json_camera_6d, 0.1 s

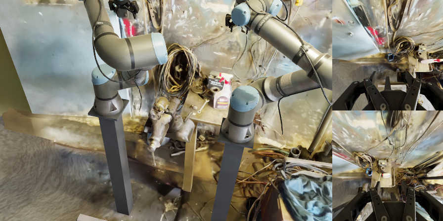R 351 -383 1489, 12 37 92, 96 18 -20, 68. L -202 -487 1606, 13 46 88, 96 17 -23, 87. Camera 1243, 0 -76 -66
{"right": {"position": [0.351, -0.383, 1.489], "rotation": [0.243, -0.910, 0.336, 0.963, 0.185, -0.197], "gripper": 0.068}, "left": {"position": [-0.202, -0.487, 1.606], "rotation": [0.260, -0.871, 0.416, 0.956, 0.174, -0.235], "gripper": 0.087}}

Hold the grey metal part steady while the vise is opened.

{"right": {"position": [0.282, -0.348, 1.504], "rotation": [0.249, -0.905, 0.345, 0.961, 0.185, -0.207], "gripper": 0.054}, "left": {"position": [-0.185, -0.446, 1.597], "rotation": [0.268, -0.846, 0.461, 0.957, 0.178, -0.230], "gripper": 0.087}}
